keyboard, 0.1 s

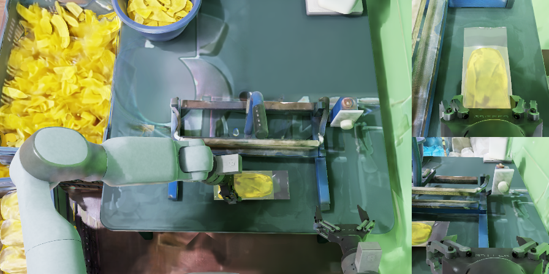R 336 1175 205, -1 62 79, 100 1 1, 103. L 100 1289 280, 44 90 -1, 0 -1 -100, 75. Camera 1306, 0 95 32, 100 0 0

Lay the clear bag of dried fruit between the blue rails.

L> f2 x40
